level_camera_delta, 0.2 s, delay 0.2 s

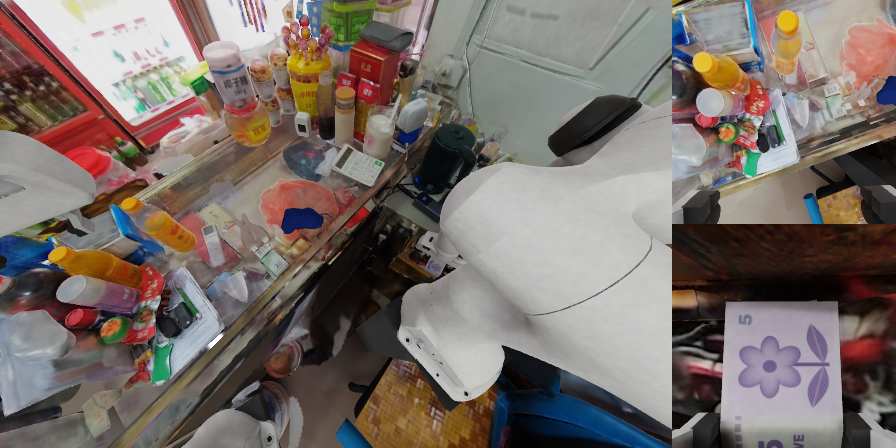R 424 864 305, 20 98 2, -80 15 58, 63. L -355 239 103, 1 100 -1, 86 -1 51, 78. Camera 600, 0 88 48, 100 0 0

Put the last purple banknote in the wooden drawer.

R495509497501500501498
